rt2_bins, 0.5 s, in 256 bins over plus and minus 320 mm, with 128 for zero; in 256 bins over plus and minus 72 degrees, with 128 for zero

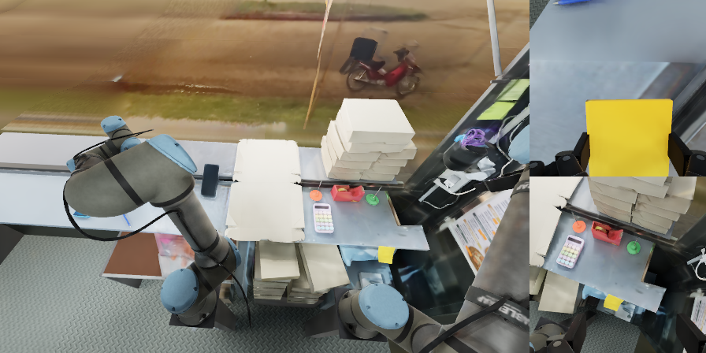R 244 -518 512, 38 12 -92, 36 -93 3, 87. L 489 636 148, 0 1 -100, 78 63 1, 75. Camera -116 40 948, 62 4 -78, 6 -100 0

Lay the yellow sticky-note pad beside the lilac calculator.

0 128 128 128 128 128 128 1 152 74 128 128 128 119 155
